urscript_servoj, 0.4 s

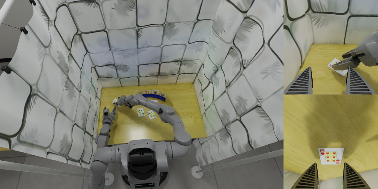R joints -15 -5 -77 -66 -118 42 9, 593 230 35, 41 52 -75, -79 61 0, 67. L joints 104 16 -6 -140 -24 45 12, 493 273 101, 86 0 -50, 1 -100 1, 89. Camera -147 -12 1447, 49 -1 -87, -6 -100 -3
servoj([-0.2531, -0.0929, -1.3407, -1.1568, -2.0612, 0.7359, 0.1630]) # right
rq_move(113) # right
servoj([1.8153, 0.2784, -0.1084, -2.4408, -0.4125, 0.7885, 0.2059]) # left
rq_move(66) # left

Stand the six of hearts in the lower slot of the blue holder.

servoj([-0.2628, -0.0543, -1.3621, -1.0733, -2.0900, 0.6814, 0.1242]) # right
rq_move(111) # right
rq_move(64) # left
